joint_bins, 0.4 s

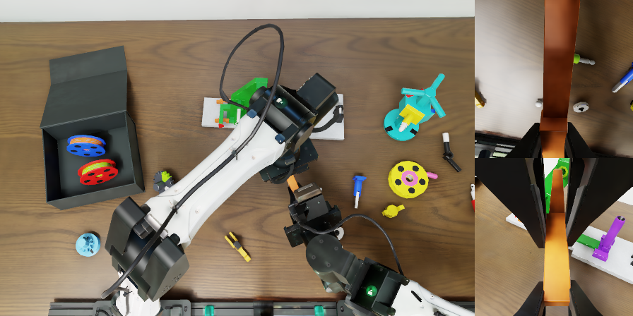R joints 60 54 15 14 37 7, 234 -59 174, 89 31 -33, 38 -92 15, 15. L joints -45 112 108 -80 6 -66, 271 -41 192, 0 -14 -99, 38 -92 13, 14. Camera 42 40 915, 33 2 -94, 0 -100 -2

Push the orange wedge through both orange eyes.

129 129 129 127 129 128 0 128 128 128 128 128 128 75
